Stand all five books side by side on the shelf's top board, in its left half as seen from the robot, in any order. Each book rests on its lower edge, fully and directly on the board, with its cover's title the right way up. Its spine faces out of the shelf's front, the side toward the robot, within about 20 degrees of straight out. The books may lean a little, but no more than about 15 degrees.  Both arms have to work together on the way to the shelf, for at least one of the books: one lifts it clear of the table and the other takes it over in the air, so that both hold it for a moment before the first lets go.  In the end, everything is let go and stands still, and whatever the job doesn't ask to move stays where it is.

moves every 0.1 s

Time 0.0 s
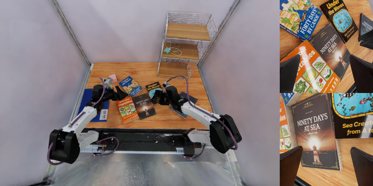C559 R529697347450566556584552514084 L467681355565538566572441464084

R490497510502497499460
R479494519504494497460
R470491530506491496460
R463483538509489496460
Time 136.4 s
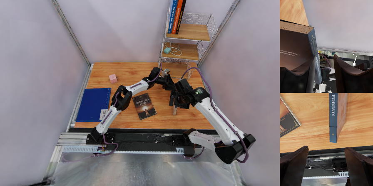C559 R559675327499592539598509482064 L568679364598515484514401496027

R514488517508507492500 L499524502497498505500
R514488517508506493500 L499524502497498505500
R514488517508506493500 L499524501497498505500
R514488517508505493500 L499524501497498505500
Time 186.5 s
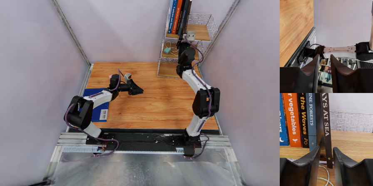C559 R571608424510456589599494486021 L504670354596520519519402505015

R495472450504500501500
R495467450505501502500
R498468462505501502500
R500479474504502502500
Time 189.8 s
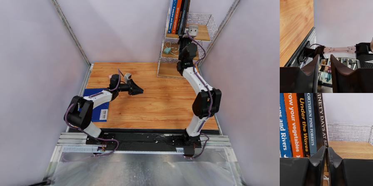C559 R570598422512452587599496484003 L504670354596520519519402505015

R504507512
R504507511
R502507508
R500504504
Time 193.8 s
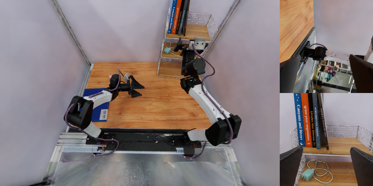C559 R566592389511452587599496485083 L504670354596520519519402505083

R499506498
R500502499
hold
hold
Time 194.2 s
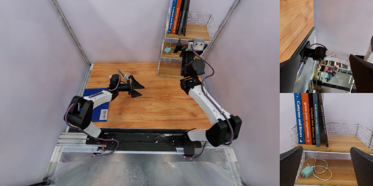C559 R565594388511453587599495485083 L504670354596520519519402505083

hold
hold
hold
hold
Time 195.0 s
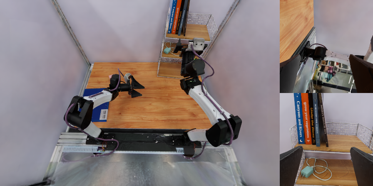C559 R565594388511453588599495485083 L504670354596520519519402505083

hold
hold
hold
hold
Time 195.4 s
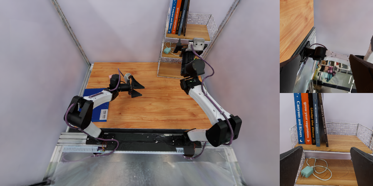C559 R565594388511453588599495485083 L504670354596520519519402505083

done
